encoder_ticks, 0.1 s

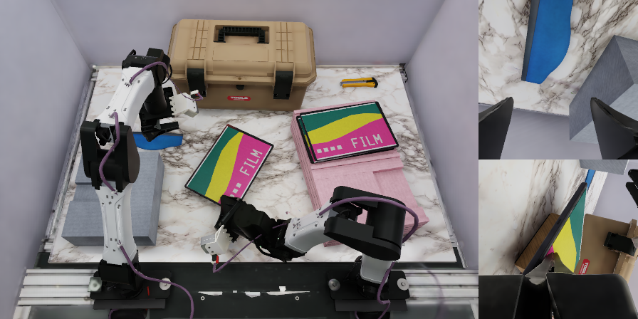R joints 70 105 34 44 15 -83, 214 69 61, 52 72 -45, 27 36 89, 0. L joints -8 127 117 -77 0 69, 434 286 111, 5 1 -100, -97 -23 -5, 85. Camera -156 25 960, 49 0 -87, 0 -100 0
2843,3241,2437,2544,2216,1104,0,1959,3496,3382,1176,2048,2833,85

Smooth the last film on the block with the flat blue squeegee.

2843,3241,2437,2544,2216,1104,0,1978,3509,3295,1277,2058,3037,86
